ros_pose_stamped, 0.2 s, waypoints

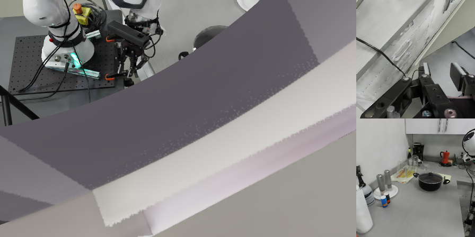R 227 -229 243, -42 -54 -73, -82 56 5, 34. Camera 366 -777 1100, 4 38 -92, 100 -9 0
pose: {position: {x: 0.2273, y: -0.2294, z: 0.2433}, orientation: {x: 0.443, y: -0.819, z: 0.147, w: 0.334}}
gripper: {position: 0.0338}

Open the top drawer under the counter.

pose: {position: {x: 0.2286, y: -0.2575, z: 0.2119}, orientation: {x: 0.489, y: -0.782, z: 0.137, w: 0.360}}
gripper: {position: 0.0343}
